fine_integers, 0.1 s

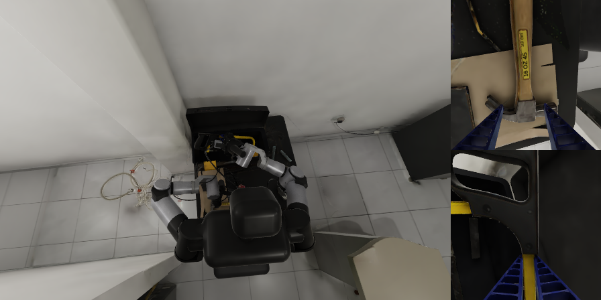R 552 64 287, 66 51 -55, 73 -25 64, 16. L 176 115 74, -20 -10 -97, -98 5 20, 54. Camera 49 56 1369, 35 -1 -94, -9 -100 -2
55247,6362,28715,19337,18642,14352,1573,17596,11493,7396,20192,-21089,-1003,5406

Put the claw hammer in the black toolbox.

55395,6474,26402,19228,18879,13975,0,17596,11483,7400,20191,-21106,-1006,5554
